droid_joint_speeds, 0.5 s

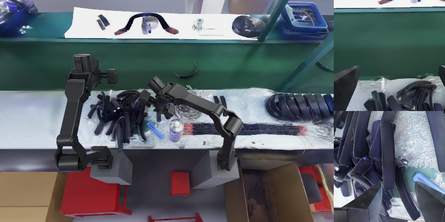R joints 53 105 88 -45 -10 71, 249 74 133, 14 47 -87, -23 -84 -49, 35. L joints 0 70 74 -43 0 0, 355 308 279, 78 1 -63, 1 -100 -1, 86. Camera -190 6 963, 46 -1 -89, 1 -100 2

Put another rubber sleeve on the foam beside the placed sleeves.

[0.12, 0.06, -0.02, 0.15, 0.01, 0.15, 0.58, 0.00, 0.00, 0.00, 0.00, 0.00, 0.00, 0.00]
